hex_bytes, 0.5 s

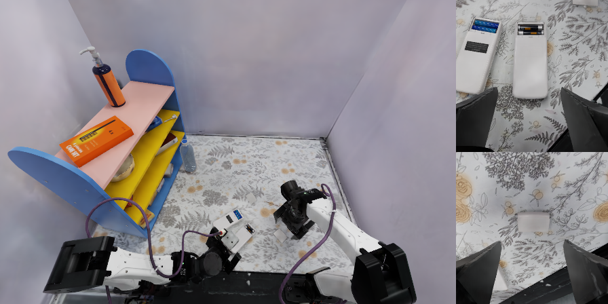R 245 795 266, 12 99 9, 62 -1 -78, 74. L 20 797 200, 65 43 62, 69 0 -73, 77. Camera 859, 1 77 64, 100 -1 0

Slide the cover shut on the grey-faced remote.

7FA7F08B682A7F98061CE78582B8B07DE84F7E8141
